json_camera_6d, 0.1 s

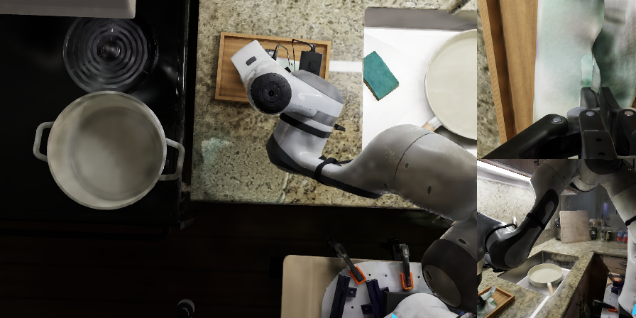R 64 -186 1351, 3 -22 97, -14 96 22, 9. Camera 1400, 0 -7 -100
{"arm": {"position": [0.064, -0.186, 1.351], "rotation": [0.989, 0.145, 0.001, -0.141, 0.964, 0.223], "gripper": 0.009}}

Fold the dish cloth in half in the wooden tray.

{"arm": {"position": [0.066, -0.165, 1.363], "rotation": [0.989, 0.144, 0.011, -0.142, 0.951, 0.274], "gripper": 0.000}}
